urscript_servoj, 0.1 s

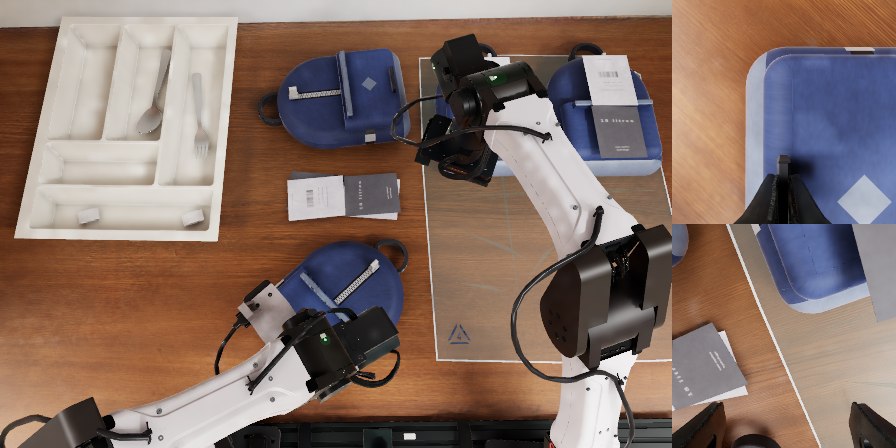R joints 21 125 113 -71 0 38, 425 -87 119, 10 4 -99, -30 -95 -7, 61. L joints -57 76 44 -63 -25 -104, 157 143 89, 29 30 -91, 72 -70 0, 6. Camera 59 55 896, 32 3 -95, 5 -100 -2
servoj([0.3660, 2.1812, 1.9639, -1.2359, 0.0033, 0.6651]) # right
rq_move(89) # right
servoj([-0.9964, 1.3233, 0.7592, -1.0933, -0.4428, -1.8112]) # left
rq_move(239) # left

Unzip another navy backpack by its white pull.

servoj([0.4247, 2.1141, 1.9088, -1.2584, -0.0442, 0.8252]) # right
rq_move(114) # right
rq_move(255) # left
